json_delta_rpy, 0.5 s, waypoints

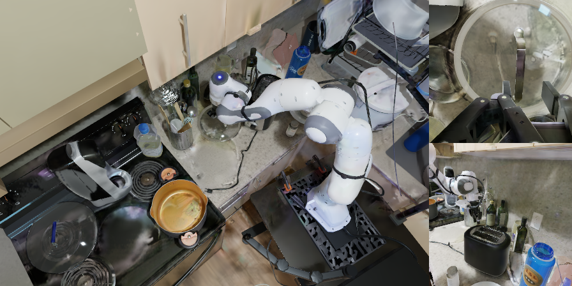R 585 255 83, 12 -9 -99, -24 96 -12, 41. Camera -120 665 1344, 40 -22 -89, -47 -88 1

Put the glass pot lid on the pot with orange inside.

{"arm": {"position": {"x": 16.0, "y": -4.0, "z": -69.9}, "rotation": {"roll": 0.4, "pitch": -0.3, "yaw": -0.5}, "grip": 0.48}}
